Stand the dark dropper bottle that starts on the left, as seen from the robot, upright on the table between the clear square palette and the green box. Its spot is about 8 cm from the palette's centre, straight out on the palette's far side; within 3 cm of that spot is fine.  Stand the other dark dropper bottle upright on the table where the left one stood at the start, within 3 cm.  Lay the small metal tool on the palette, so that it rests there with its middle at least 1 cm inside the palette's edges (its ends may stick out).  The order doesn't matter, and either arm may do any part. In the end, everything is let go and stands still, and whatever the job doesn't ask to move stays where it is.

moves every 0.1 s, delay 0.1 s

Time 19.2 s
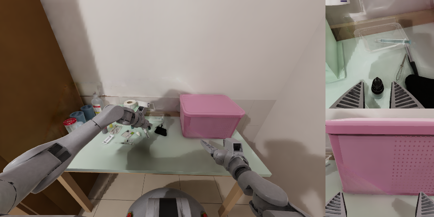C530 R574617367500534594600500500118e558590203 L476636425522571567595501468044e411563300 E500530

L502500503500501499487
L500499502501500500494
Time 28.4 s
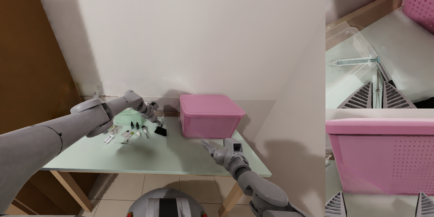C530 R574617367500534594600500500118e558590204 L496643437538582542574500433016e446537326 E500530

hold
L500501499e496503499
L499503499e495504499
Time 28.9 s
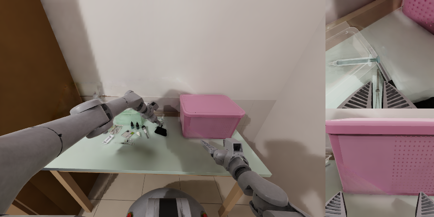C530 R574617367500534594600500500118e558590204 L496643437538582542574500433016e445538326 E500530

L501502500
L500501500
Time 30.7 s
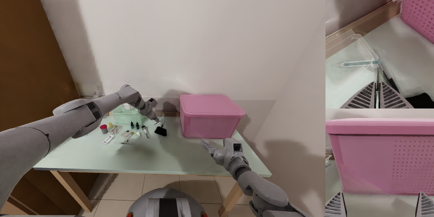C530 R574617367500534594600500500118e558590204 L494635435538582543574501433005e435536324 E500530

L502500498
L502500498
L503500498
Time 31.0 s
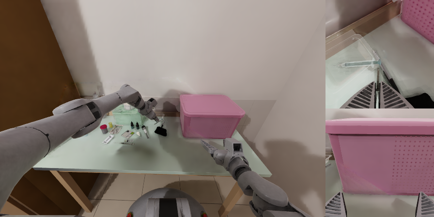C530 R574617367500534594600500500118e558590204 L494634435538582543574500433005e435536324 E500530

hold
hold
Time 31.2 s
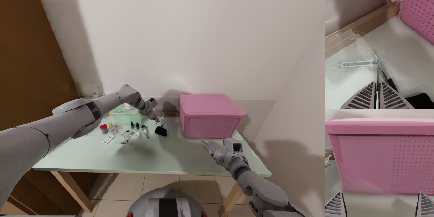C530 R574617367500534594600500500118e558590204 L494634435539582543574500433005e435536324 E500530

hold
hold
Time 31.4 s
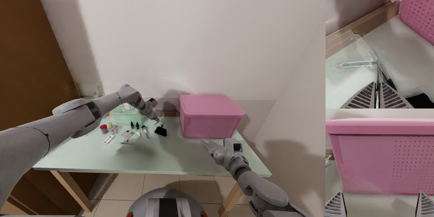C530 R574617367500534594600500500118e558590204 L494634435539582543574500433005e434536324 E500530

L495495497500498500496
L490489494
L478482487499495501496
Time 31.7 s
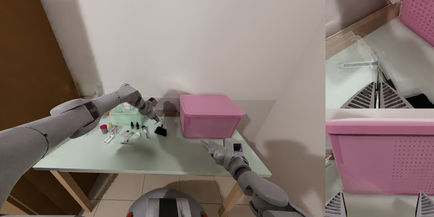C530 R574617367500534594600500500118e558590204 L493632435538582543575500434005e432536323 E500530

L469475482499493500496
L458478477499493501496
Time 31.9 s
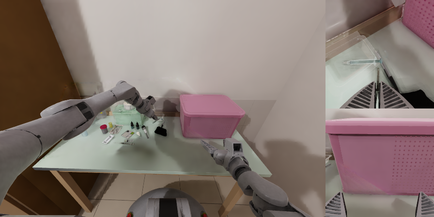C530 R574617367500534594600500500118e558590204 L490627432537582545577500437005e426537321 E500530

L450486474499492501496
L446495474499492501496
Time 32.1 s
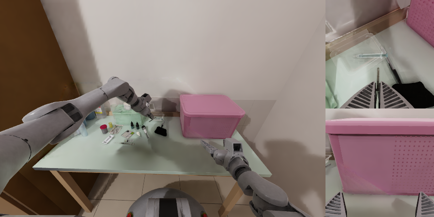C530 R574617367500534594600500500118e558590204 L482622428535581547580500441005e417538317 E500530

L444503474499493501496
L444507475499493501496
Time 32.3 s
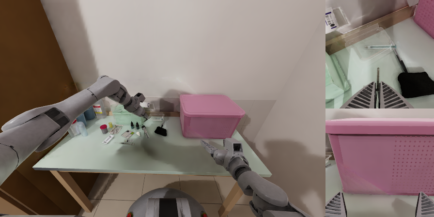C530 R574617367500534594600500500118e558590204 L472620424532581548583500445005e409540311 E500530

L444507476499492501496
L444507475499492501496e469493467
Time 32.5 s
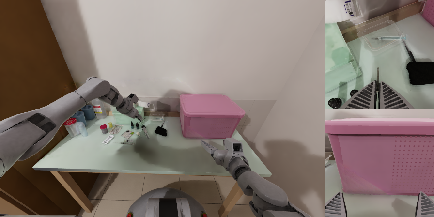C530 R574617367500534594600500500118e558590204 L461619419530581550586500449005e403541304 E500530

L444507475499493501496e471488466
L446510484500493501496
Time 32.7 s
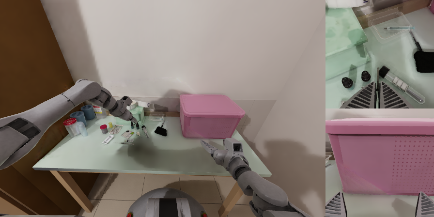C530 R574617367500534594600500500118e558590204 L451621414527582550588499453005e397540298 E500530

L456519486500493501496
L476531491500496500496
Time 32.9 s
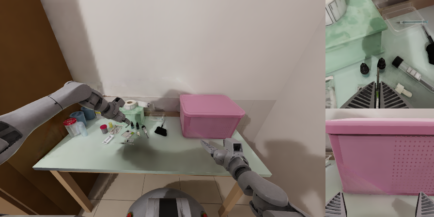C530 R574617367500534594600500500118e558590204 L441623411524582552591500458005e393539293 E500530

L489537497
L497538501
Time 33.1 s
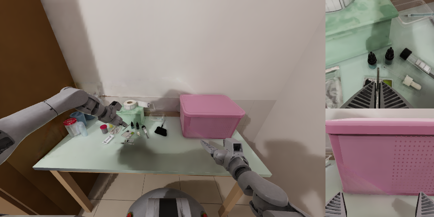C530 R574617367500534594600500500118e558590204 L437629410523582552592500460005e392540290 E500530

L501534503
L503524503
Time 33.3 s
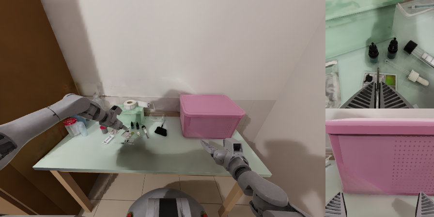C530 R574617367500534594600500500118e558590204 L436636410523582552592500460005e393542290 E500530

L502516502
L501511501
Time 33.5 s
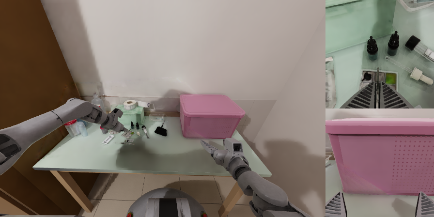C530 R574617367500534594600500500118e558590204 L437640411523582552592500460005e394544291 E500530

L501510500
L501506500
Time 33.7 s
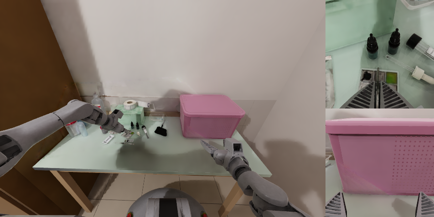C530 R574617367500534594600500500118e558590204 L437642411523582552592500460005e394545291 E500530

L501503501
L500501501
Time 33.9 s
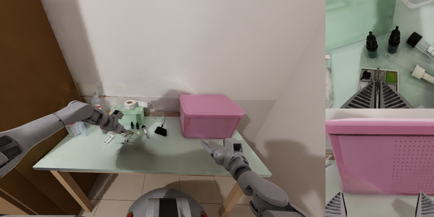C530 R574617367500534594600500500118e558590204 L437643411523582552592500460005e394545291 E500530

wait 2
L500501500500500500514
L500501500500500500514
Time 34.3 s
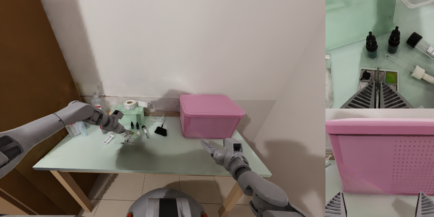C530 R574617367500534594600500500118e558590204 L437643411523582552592500460006e394545291 E500530

L500501500500500500512
hold
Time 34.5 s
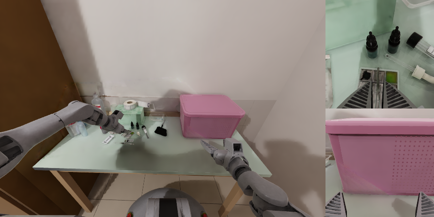C530 R574617367500534594600500500118e558590204 L437643411523582552592500460017e394545291 E500530

hold
hold
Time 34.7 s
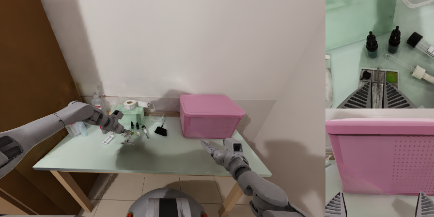C530 R574617367500534594600500500118e558590204 L437643411523582552592500460018e394545291 E500530

hold
L498493496
L496486491
L491474483499500500513
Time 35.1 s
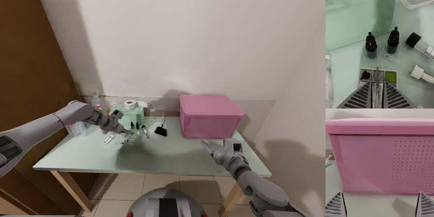C530 R574617367500534594600500500118e558590204 L437641410523582553592500460018e393544290 E500530

L488467476499500501513
L485462473500500501540
